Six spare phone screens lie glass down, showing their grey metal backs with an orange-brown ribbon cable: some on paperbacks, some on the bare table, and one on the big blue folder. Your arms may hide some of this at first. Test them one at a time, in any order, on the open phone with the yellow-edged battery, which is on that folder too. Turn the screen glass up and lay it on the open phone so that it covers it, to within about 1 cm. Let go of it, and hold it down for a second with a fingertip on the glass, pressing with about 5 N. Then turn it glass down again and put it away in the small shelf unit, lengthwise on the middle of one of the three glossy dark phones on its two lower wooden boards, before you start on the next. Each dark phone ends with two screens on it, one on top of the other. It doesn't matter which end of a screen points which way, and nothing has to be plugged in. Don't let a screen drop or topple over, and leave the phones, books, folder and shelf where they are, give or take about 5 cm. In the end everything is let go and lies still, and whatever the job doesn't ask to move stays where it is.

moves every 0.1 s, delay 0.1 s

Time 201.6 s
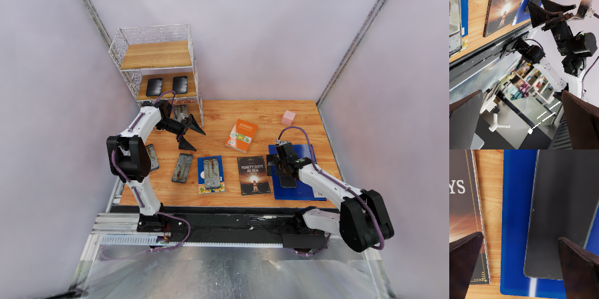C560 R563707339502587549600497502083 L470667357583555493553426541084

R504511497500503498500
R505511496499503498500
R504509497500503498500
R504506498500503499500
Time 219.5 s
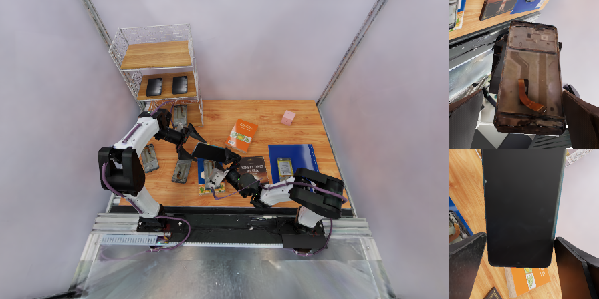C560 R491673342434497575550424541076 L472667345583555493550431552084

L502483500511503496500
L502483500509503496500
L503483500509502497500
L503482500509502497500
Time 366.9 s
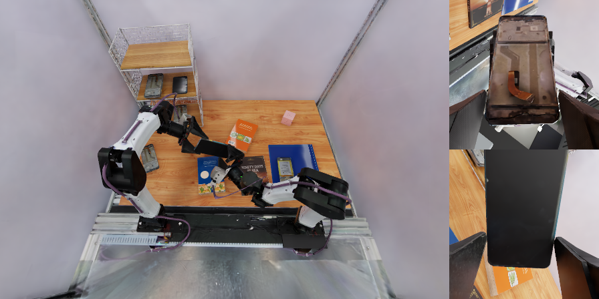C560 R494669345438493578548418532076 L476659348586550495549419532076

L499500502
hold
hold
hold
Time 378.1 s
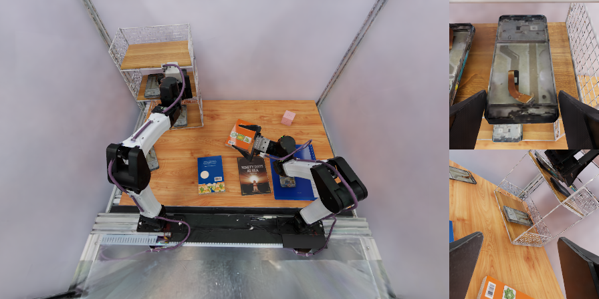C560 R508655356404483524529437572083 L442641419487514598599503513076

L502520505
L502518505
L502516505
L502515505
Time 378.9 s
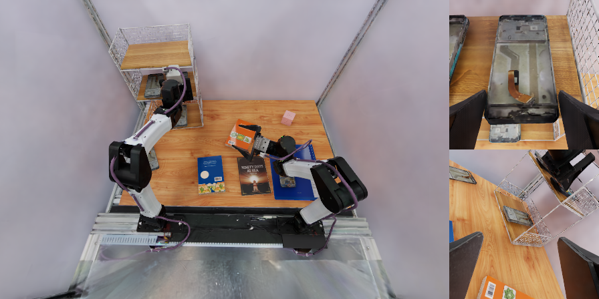C560 R508655356404483524529437572083 L443646421488515598599502512076

hold
hold
hold
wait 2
L500499499500500501514
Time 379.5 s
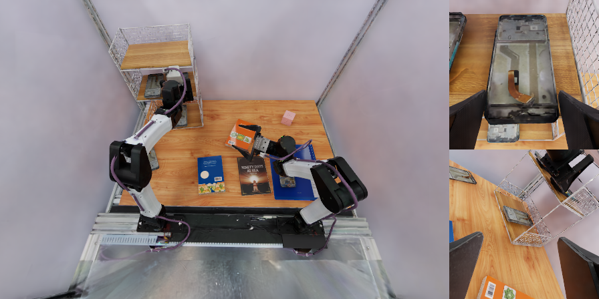C560 R508655357404483524529437572083 L443647421488516598599501512076

L500499499500500501509
L500498499500500501508
hold
L499495499
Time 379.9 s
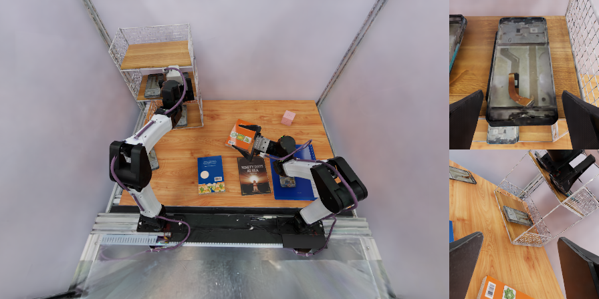C560 R508655356404483524529437572083 L443646421488515598599501512084

L499490499
L501480494
L502470489501499500500
L504475478499499501500
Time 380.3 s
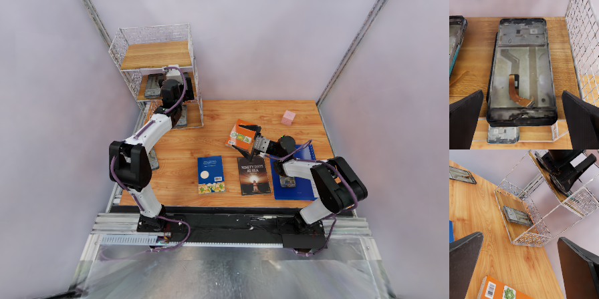C560 R508655357404483524529437572083 L443645421488515598599501512084

L504481466498499501500
L505480455
L507482447
L505488454
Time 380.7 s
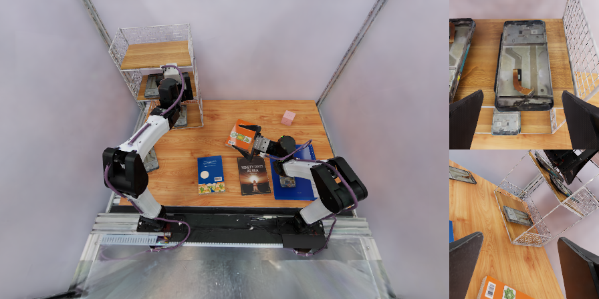C560 R508655356404483524529437572083 L443640415488515598599502512084

L501495455496498500500
L498502454495498499500
L498509458494498499500
L490517461492497497500
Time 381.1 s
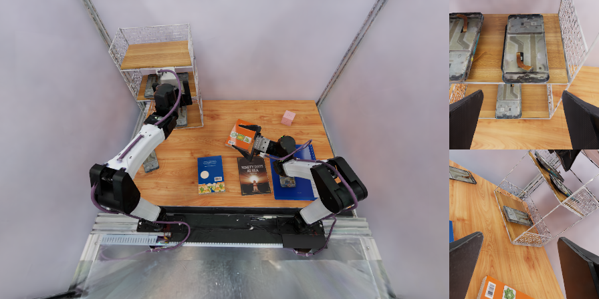C560 R508655357404483524529437572083 L444636401488515598599501512084

L481522467491496496500
L475530470489495495500
L472537471488495495500
L469538473487494494500
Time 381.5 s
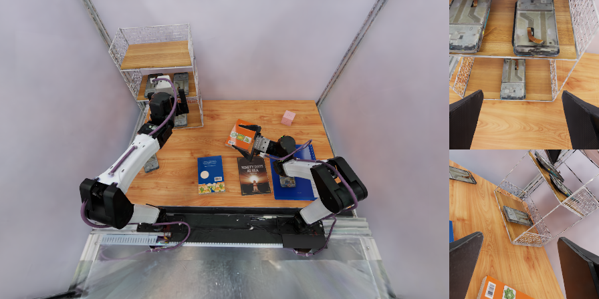C560 R508655357404483524529437572083 L439640392485521597599499515084

L472539472487495493500
L482529479490497494500
L482530478490498494500
L481531477490498494500
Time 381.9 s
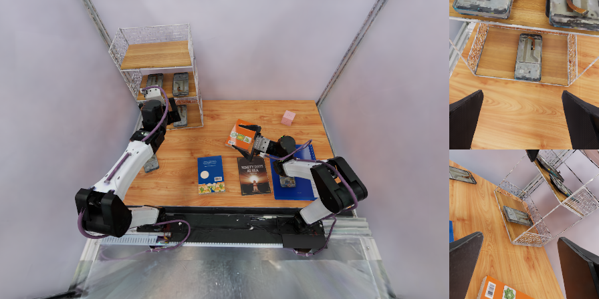C560 R508655357404483524529437572083 L430649386480530593597495522084

L476537474488497493500
L482529478490497494500
L484528478490498494500
L483529477490498494500
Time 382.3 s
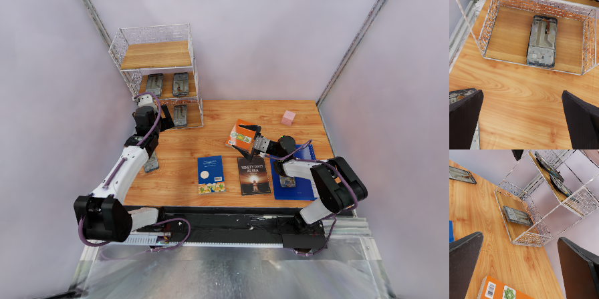C560 R508655357404483524529437572083 L422657381478538590596492527084

L477535472489497493500
L482528477491497495500
L483528477491498495500
L484528477490498494500
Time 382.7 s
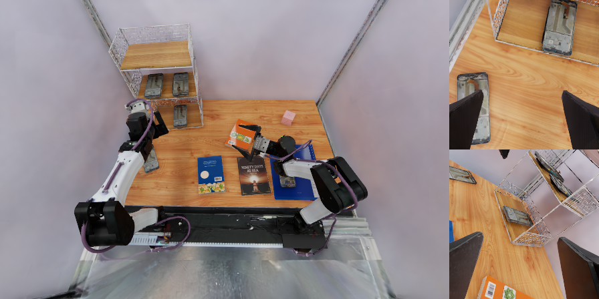C560 R508655357404483524529437572083 L414664375475545586594490532084

L478534473489497493500
L482528476490497495500
L485528476490498495500
L485528476490499495500
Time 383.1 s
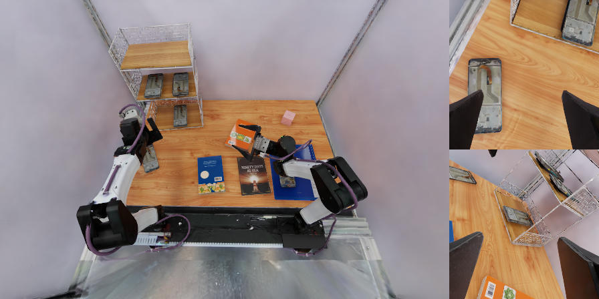C560 R508655357404483524529437572083 L407671370473552581592488538084

L479533473490498494500
L482528476491498495500
L484528476491498496500
L484526478491498496500
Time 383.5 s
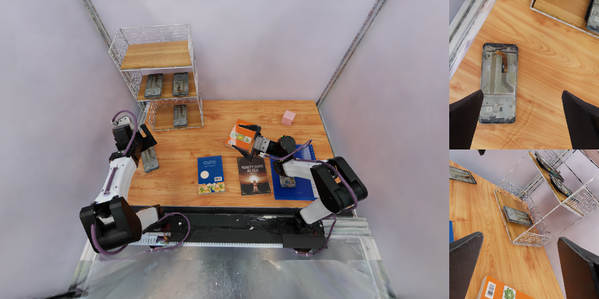C560 R508655357404483524529437572083 L399678364471558576588485544084

L478531475490497496500
L481527478491497496500
L485530482491497496500
L490531486492497496500
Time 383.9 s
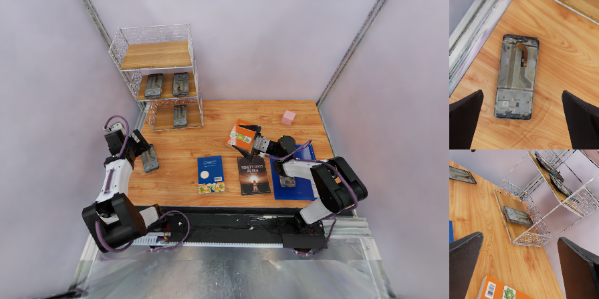C560 R508655357404483524529437572083 L392682359468562572585485550084

L491532487493497497500
L496529490494498498500
L502523494496500498500
L506518498497502499500
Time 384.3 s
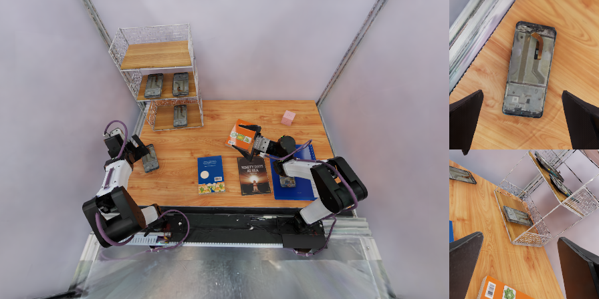C560 R508655357404483524529437572083 L389691355468567567582485555084

L506517498497501499500
L507517498496501499500
L508515498496501499500
L509514497496502499500
